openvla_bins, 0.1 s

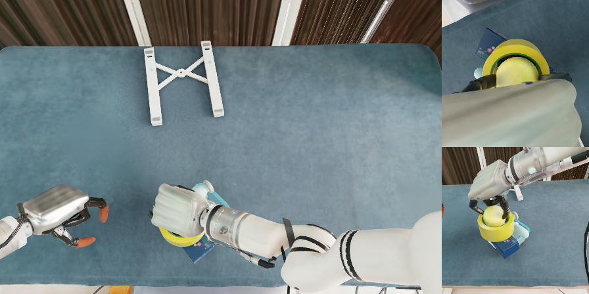R -83 150 700, -1 40 91, -94 -32 12, 56, tips 4 98 121, -3 143 140, -16 90 98, -25 93 73, -49 92 72. L -258 171 690, 47 59 66, 33 -81 49, 35, tips -25 88 122, -16 120 153, 4 76 101, 21 83 94, 39 86 86. Camera 866, 1 -40 -92

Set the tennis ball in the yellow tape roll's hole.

128 129 130 128 128 128 34 128 128 128 128 128 128 128 128 128 128 128 128 128 128 128 128 128 128 128 128 128 106 128 128 128 128 128 128 128 128 128 128 128 128 128 128 128
